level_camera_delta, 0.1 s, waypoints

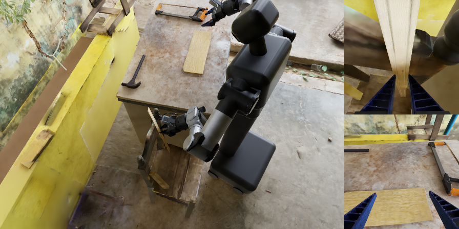R 168 1003 1234, -79 57 24, 28 -1 96, 103. L -115 1295 603, -79 61 4, 8 3 100, 27. Camera 1204, -3 88 48, 100 4 0

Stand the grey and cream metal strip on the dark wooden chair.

L501504499500499499473
